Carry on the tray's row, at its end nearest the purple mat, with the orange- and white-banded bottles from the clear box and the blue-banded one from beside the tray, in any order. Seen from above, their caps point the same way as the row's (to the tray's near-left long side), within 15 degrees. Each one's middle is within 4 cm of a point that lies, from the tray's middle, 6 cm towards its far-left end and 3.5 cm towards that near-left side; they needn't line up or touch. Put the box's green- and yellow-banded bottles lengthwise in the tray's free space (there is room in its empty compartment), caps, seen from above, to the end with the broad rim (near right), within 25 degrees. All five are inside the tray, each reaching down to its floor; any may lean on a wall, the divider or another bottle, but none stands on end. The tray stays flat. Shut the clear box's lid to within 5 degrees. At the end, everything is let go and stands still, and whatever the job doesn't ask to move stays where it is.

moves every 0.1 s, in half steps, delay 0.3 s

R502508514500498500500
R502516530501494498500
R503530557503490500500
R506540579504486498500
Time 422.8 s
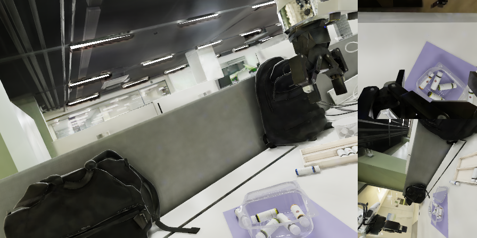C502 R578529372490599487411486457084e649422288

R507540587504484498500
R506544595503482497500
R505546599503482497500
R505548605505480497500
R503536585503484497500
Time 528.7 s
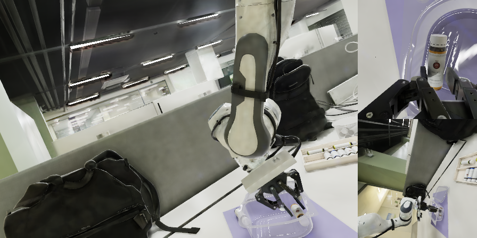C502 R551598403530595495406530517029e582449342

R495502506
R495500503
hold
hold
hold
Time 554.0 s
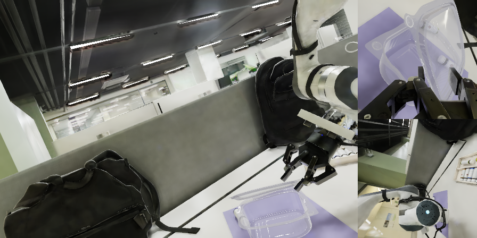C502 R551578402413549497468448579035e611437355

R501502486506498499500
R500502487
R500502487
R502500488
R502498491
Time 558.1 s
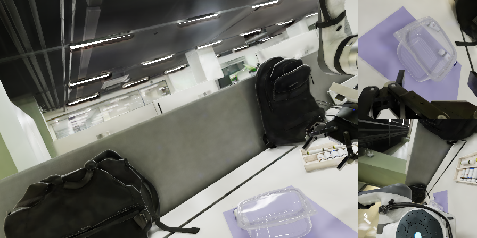C502 R572568398414551499465443574084e623428345

R496502502
R497502503
R499502504
R500502503
hold
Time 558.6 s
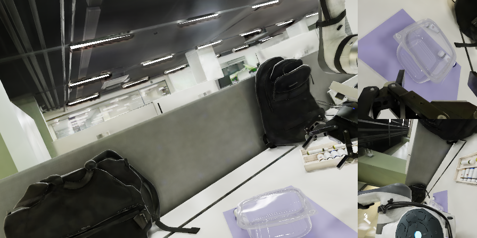C502 R572567397413550498465443574084e623427345

hold
hold
hold
hold
hold
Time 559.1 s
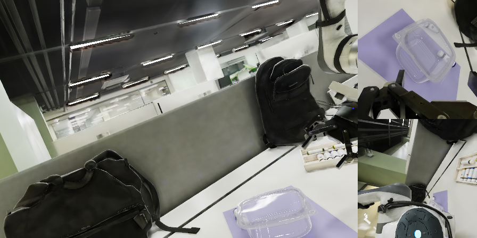C502 R572567398413550498465443574084e623427345

hold
hold
hold
hold
hold
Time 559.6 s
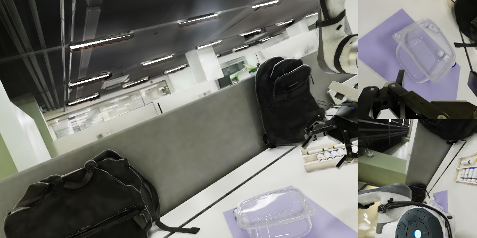C502 R572567398413550498465443574084e623427345

hold
hold
hold
hold
hold
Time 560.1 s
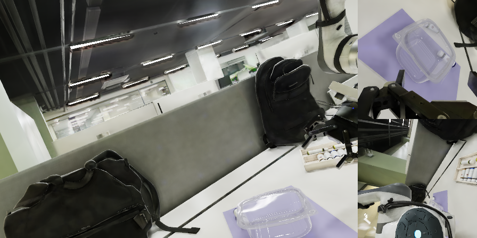C502 R572567398413550498465443574084e623427345

done
